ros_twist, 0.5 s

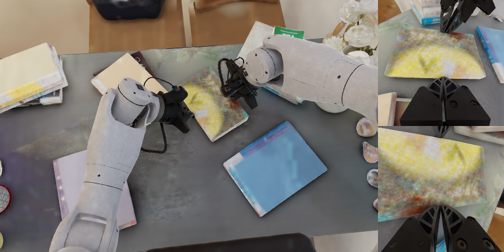R 496 -141 31, 15 25 -96, 88 40 24, 0. L 436 -14 23, 14 -61 -78, -87 -45 19, 0. Camera 96 25 881, 34 -3 -94, -9 -100 0

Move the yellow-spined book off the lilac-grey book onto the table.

right_twist: {linear: {x: 0.019, y: -0.048, z: -0.014}, angular: {x: 0.02, y: 0.01, z: 0.01}}
right_gripper: {position: 0.000}
left_twist: {linear: {x: -0.008, y: 0.035, z: -0.024}, angular: {x: -0.01, y: 0.00, z: 0.00}}
left_gripper: {position: 0.000}
